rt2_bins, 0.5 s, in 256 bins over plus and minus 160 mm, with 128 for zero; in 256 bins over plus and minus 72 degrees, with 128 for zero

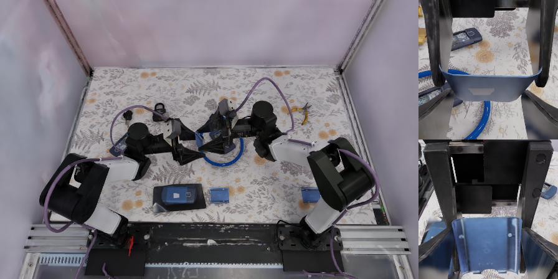R 254 37 216, -13 99 1, 99 13 -2, 58. L 255 41 174, 13 -99 -1, -99 -13 2, 58. Camera -176 -5 950, 50 2 -86, 1 -100 -2

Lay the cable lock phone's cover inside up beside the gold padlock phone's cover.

0 128 128 127 128 129 129 205 128 128 129 128 128 128 0
